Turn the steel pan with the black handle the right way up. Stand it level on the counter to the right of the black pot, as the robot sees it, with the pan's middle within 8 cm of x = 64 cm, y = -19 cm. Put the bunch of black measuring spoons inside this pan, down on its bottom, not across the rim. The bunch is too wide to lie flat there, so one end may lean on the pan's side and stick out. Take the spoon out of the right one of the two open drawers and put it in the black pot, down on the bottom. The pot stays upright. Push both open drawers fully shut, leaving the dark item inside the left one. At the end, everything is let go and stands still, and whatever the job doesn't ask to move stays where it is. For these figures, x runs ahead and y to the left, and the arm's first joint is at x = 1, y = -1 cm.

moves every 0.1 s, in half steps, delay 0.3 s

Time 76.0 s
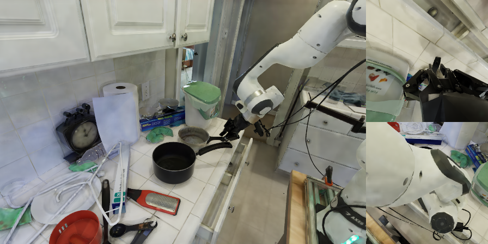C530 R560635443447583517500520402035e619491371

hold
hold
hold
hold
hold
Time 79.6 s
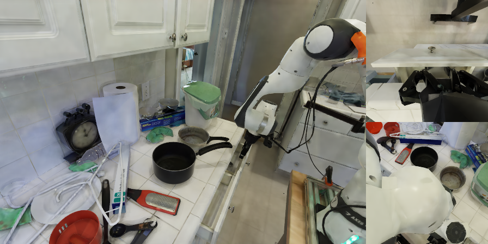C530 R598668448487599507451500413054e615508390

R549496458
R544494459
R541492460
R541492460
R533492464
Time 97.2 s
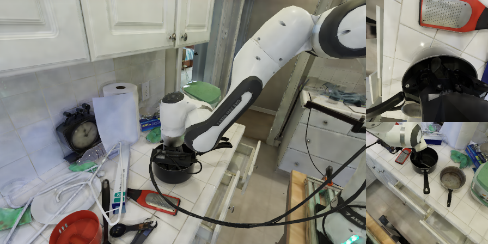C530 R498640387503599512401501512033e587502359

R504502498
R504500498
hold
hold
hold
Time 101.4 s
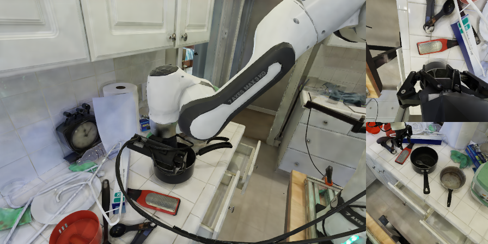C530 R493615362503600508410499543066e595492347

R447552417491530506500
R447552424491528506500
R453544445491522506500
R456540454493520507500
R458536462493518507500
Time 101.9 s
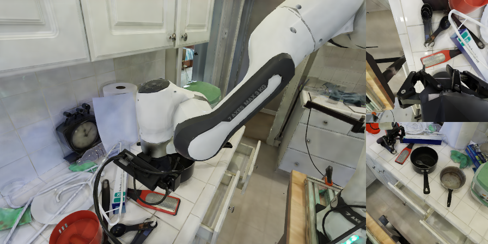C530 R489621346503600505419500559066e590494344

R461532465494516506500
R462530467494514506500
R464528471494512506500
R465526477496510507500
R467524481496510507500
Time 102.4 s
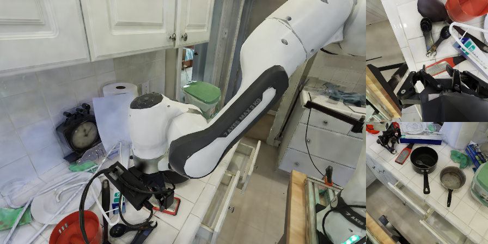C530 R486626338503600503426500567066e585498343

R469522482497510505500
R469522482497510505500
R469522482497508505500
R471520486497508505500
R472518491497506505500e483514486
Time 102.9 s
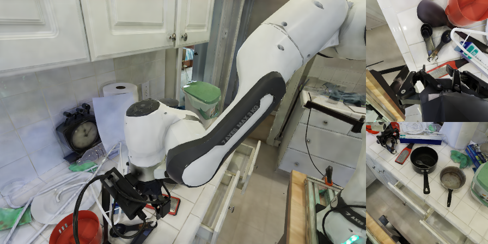C530 R484628334503600502429501570066e583499342

R473514497497504505500e484512487
R473514497497504505500
R476512496496502507500
R476512496496502507500
R481512499
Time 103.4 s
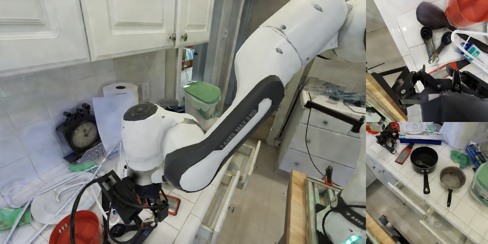C530 R484630332503600502431501572066e582500341

R487510498
R491506499
R496500499
hold
hold
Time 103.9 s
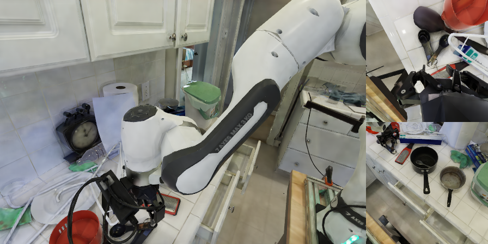C530 R481631332500600500432500573066e581501340

R503498499
R504498501
R504498501
R504498501
R504498501
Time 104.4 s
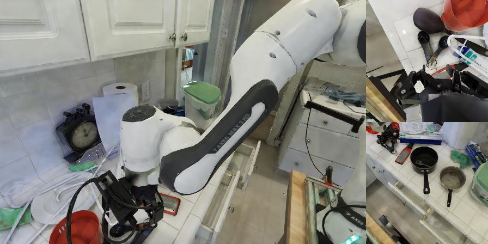C530 R480631332500600500431500573066e580502340

R504498501
R504498501
R504498501
R504498501
R504498501
R504498501
R504498501
R504498501
R504524493501506498500
R506544487501512498500
R504560483500518500500
R499558483500518500500
R493556488499514502500e472526477
R490550493501510503500e473524475
R489544495501508503500
R489538495
R489532495
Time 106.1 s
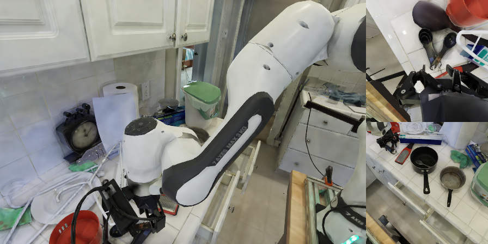C530 R482639330501600499436501577066e578504339

R488530499
R488530497e482518481
R488532497e481520478
R487530494
R487526494
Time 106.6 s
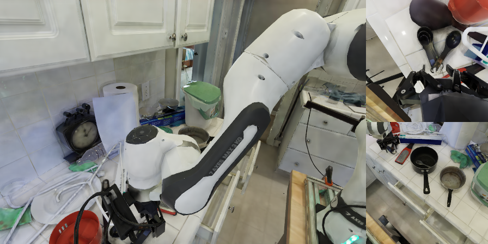C530 R483643330501600500437501578066e576506337

R486520496
R487516498
R486514500
R487514498
R485514497
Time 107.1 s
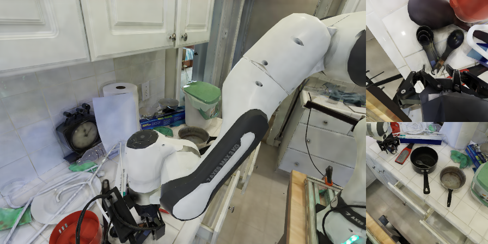C530 R483646330501600500438501579066e575507334

R488514497502498501460
R489510498500500500460
R491506499500500500460
R496504499500500500460
R501506498500500500460
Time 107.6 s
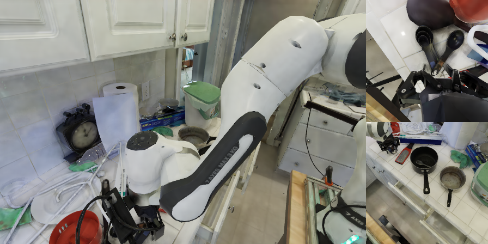C530 R482647330500600500438500578058e574508334

R501506498500500500460
R501506498500500500460
R501506498
R501506498
R501506498
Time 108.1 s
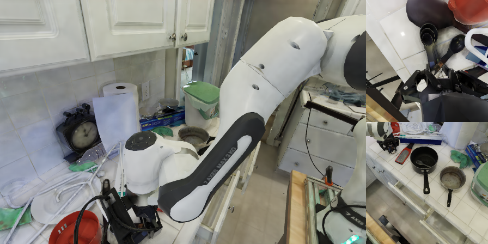C530 R481647330500600500438500578046e574508334

R501506498
R501506498
R501506498
R501506498
R501506498
R501506498
R501506498
R501506498
R501506498
R523488491
R542472484
R569460476
R592448470
R580448477
R589438482502502501490e575426478
R595436484502500501490e585422477
R587442488
R585422513506484502490
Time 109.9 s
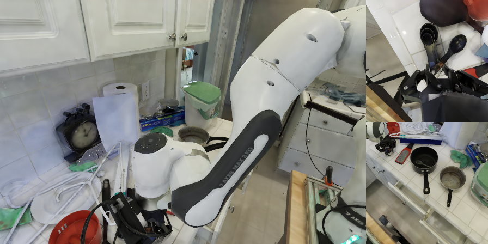C530 R488644326501600500436501577046e578503332

R579404543511470502490
R575386571516460501490
R574378588520454499490
R572382598521450497490
R569390606521448497490
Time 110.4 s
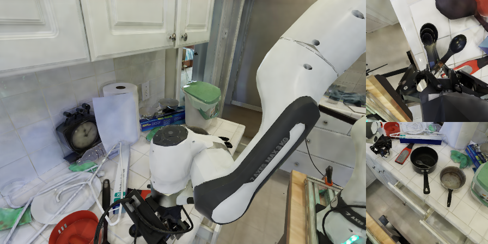C530 R498636326500600503430498571046e588495330

R561410608518452498490
R554426606518456498490
R548440597517462497490
R541452594517464497490
R535458595517466497490
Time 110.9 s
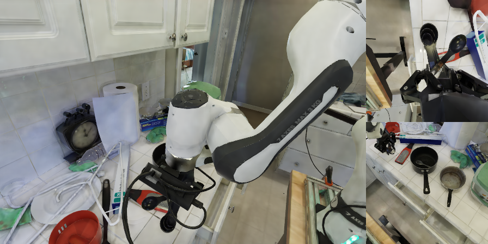C530 R504619343498599513412492547046e601486333

R532460600517466497490
R528466574511474498490
R525466574510474499490
R521466577512472501490
R519464590513468502490
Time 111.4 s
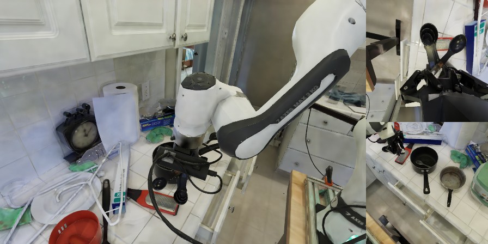C530 R506613361496598521404490526046e607484336

R520468571512474501490
R521468574512474501490
R518466577513470502490
R516462588513466502490
R518466570511474502490
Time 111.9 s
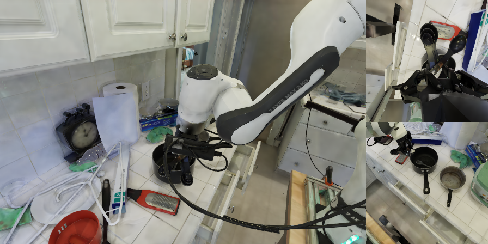C530 R507611375493597525401490510046e608483338

R519466573512474501490
R517466576513470502490
R514464587514466500490
R515468568512476501490
R513470571512474501490
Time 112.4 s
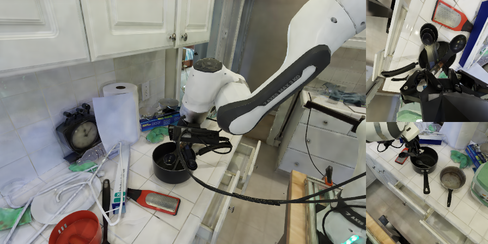C530 R507608389489595529401490492046e609483341

R509472576514468500490
R509474580514466500490
R510482590517462499490
R509488595517460499490
R506494578516466498490
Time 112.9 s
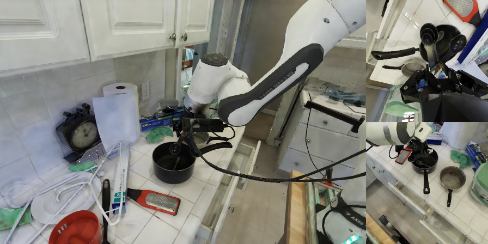C530 R508604403483593532404491475046e610483343

R506500581517462499490
R505506583518458498490
R504504563514466500490
R506510567516464498490
R502512569516460498490
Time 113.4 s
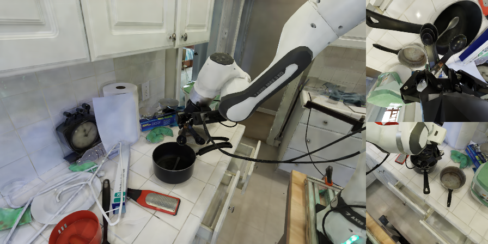C530 R509604418475590536412495452046e609485347

R502516576517452499490
R504520584517450499490
R504522584517452499490
R501518575517456499490
R496510560514462500490
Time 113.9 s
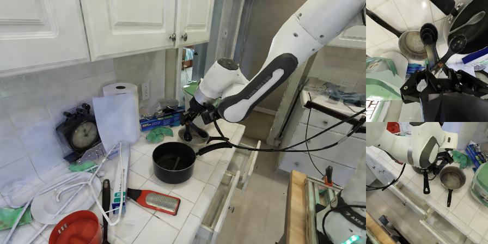C530 R511607432467587537427502431046e606488354

R492502538509474501490
R491496528508478503490
R490492522508480503490
R493492522506482502490
R496492521506484502490
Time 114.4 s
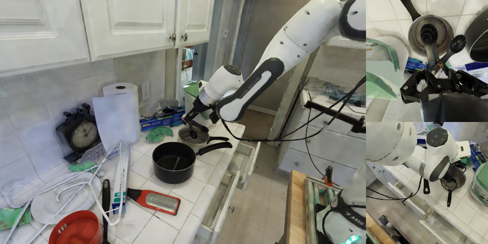C530 R513613445460584536445509417046e607493367

R496492521506486502490
R497492519506486502490
R495492518506486502490
R496490517506486502490
R497488512506488502490
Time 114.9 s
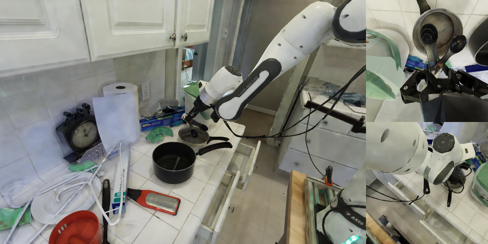C530 R512614449457583534453511413046e609495373

R496486507506492502490
R494484501505494503490
R494482498503494502490
R496482499503494502490
R497482501
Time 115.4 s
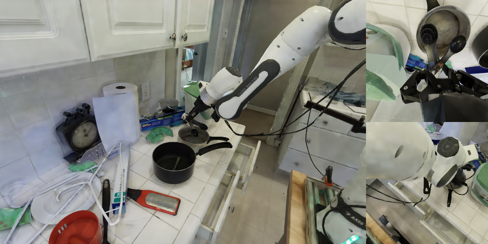C530 R513615452455583533457512411046e611497376

R500486500
R501490498
R502494497
R502496497
R502496497
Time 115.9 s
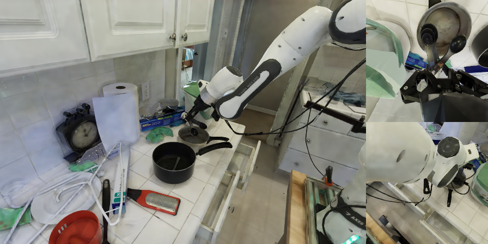C530 R512614452453582533459513410046e612497377

R504496498
R504498498
R504498498
R504498498
R504498498
R504498498
R504500498
R505502496
R505502496
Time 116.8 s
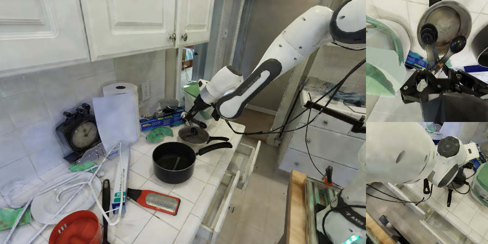C530 R511613452453582533459513410046e612497377

R504502498
hold
hold
hold
hold
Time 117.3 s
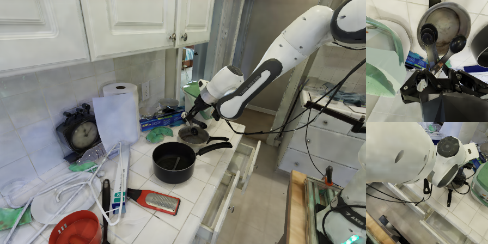C530 R512613452453582533459513410046e612497377

R496530499
R493554500501500498490
R488564499
R483568501
R481564504
R480558508
R481550511
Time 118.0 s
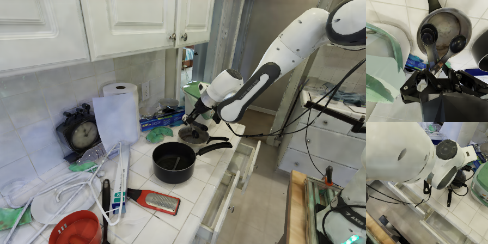C530 R513618451455583533459514410046e610498377

R479542513
R479536513
R480532516
R481532514
R481534514
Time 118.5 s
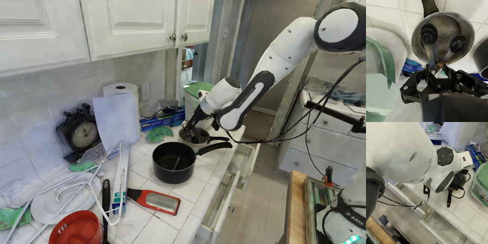C530 R513626450454583533459514410046e606502379

R479534513
R479530513
R479524513
R481520511
R481516511
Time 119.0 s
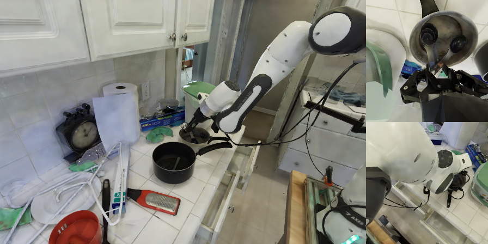C530 R513629450454583533459514410046e604504380

R483514511
R487510508
R494506506
hold
hold
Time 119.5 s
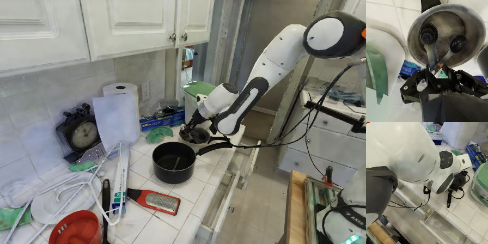C530 R511631451454582533460514410046e602506381

R503496499
R502496497
R502496497
R502496497
R502496497
R504496498
R504496498
R502496497
R504496498
R504498498
R505498496
R505500496
R505502496
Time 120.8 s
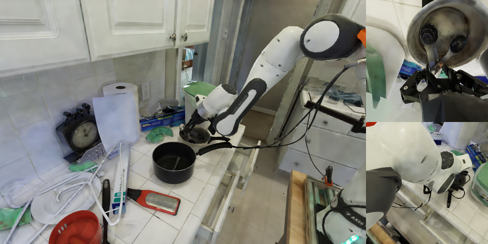C530 R510632452453582534460514410046e601507382

R505502496
R505502496
hold
hold
hold
hold
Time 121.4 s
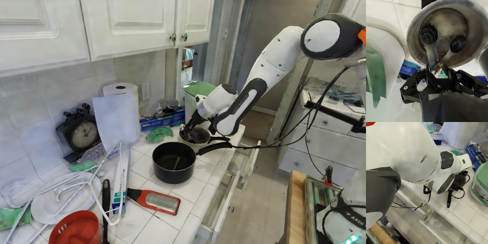C530 R511632452453582534460514410046e601507382

hold
R499500502500498500516
R499500502500498500516
R499500502500498500516
R497500501500500500510
R496500499
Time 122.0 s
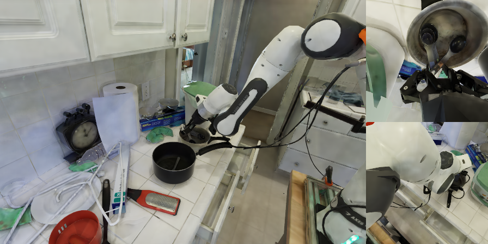C530 R511632452453582533460514410049e602507381

R497500498
R496500499
hold
hold
hold
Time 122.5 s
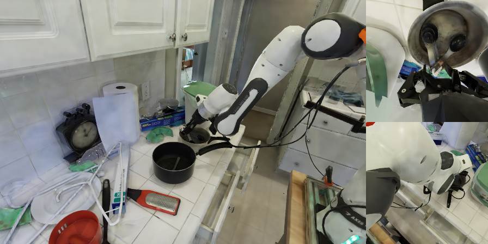C530 R511631452453582533460514409062e602506382

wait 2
R524466485
R548430467
R578426458493502496500
R600436454487504491500
R615452457482506488500
R589472468485506490500
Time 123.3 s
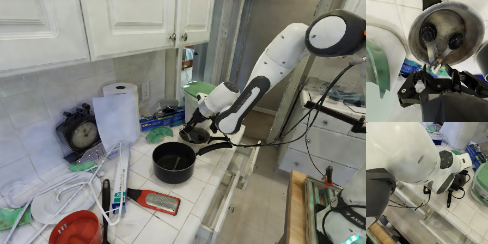C530 R512627450453582533460514409062e605504381

R587490471482506491500
R587502471479506488500
R594506471476506489500
R576502483482504491500
R578500484482506491500
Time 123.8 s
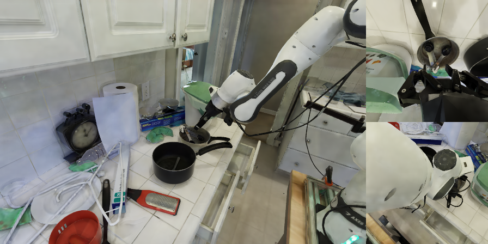C530 R528620445459587526456506410062e622494377

R578500480479506491500
R587500478476508489500
R569496486483504493500
R573496488483504493500
R577498486481506492500e524482471
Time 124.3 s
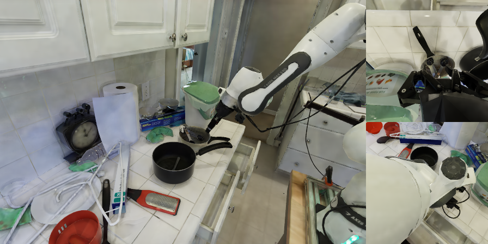C530 R544622441467593514451495413062e635492377

R585498484478506490500e522480467
R566494491486504493500
R565498486487502494500
R569504479487502494500
R579508471484502494500
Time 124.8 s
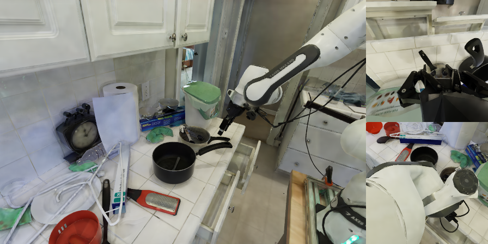C530 R559624438473596500445485418062e642491374

R562504483488502497500
R559510477491498499500
R554514469493496500500
R561522459492494502500
R547516469494496501500
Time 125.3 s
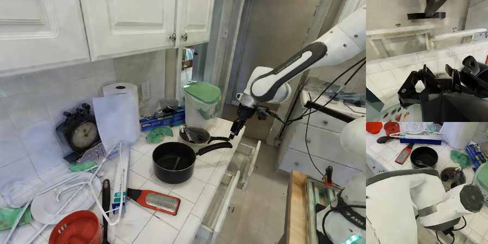C530 R572627432478597489442478422062e646489371

R547520466498494503500
R543524461499492504500
R547530452498490506500
R534522467501492506500
R533524469504492508500e508496488
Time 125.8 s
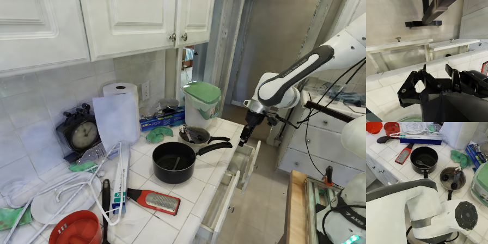C530 R583632424479596482443473422062e650489369

R531528468506492509500
R537536459503492509500
R530528472504494508500
R530538477506494509500
R526548479506492509500
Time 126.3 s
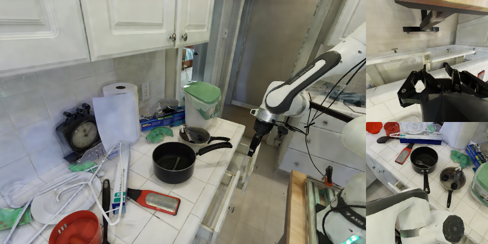C530 R591638413479595476447468421062e654489368

R528562473505492511500
R514550483505492511500
R501560488505494511500
R493572496506494509500
R492584494507496507500
